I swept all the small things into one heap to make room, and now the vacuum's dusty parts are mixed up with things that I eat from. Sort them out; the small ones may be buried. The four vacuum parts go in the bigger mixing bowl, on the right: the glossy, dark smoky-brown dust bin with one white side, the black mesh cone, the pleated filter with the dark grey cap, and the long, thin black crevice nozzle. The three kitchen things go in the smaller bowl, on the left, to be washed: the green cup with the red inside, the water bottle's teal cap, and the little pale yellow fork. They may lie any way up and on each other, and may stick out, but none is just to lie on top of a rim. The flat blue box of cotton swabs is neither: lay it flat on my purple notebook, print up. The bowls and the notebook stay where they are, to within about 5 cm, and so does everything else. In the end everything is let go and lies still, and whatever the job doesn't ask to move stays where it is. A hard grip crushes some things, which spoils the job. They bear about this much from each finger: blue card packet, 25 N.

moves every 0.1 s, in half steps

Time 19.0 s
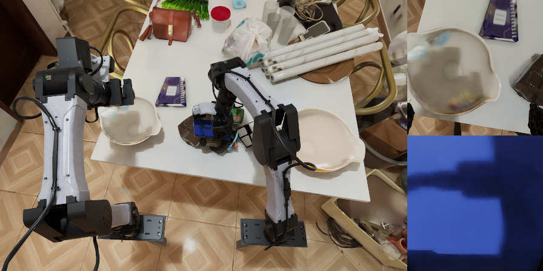C563 R515689348484594471493528596078 L442643352510585552599487504094

R501404498523502514500
R492408515533504522500
R483426530537508527500
R473456551540512532500
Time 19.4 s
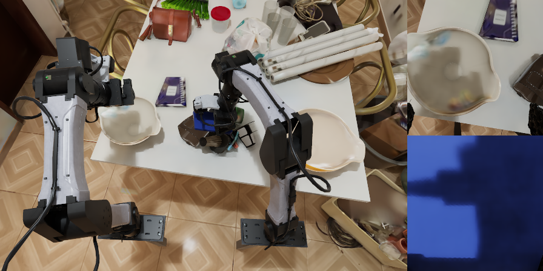C563 R514677349478596484492514599078 L442643352510585552599487504094

R463480570544514540500
R456494583545516543500
R451494594548516547500
R449480599553516550500 L523506500496502487500
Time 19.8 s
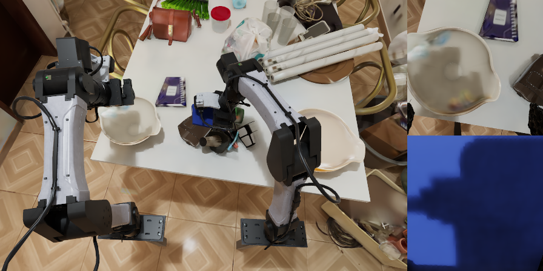C563 R511680356465594499496499600078 L442643352510585552599486504094

R449466599556516553500 L546512500491504474500
R450450595559514554500 L570516497485506461500
R453438592559512556500 L586518497480508450500
R456428587561510556500 L592516493476508444500
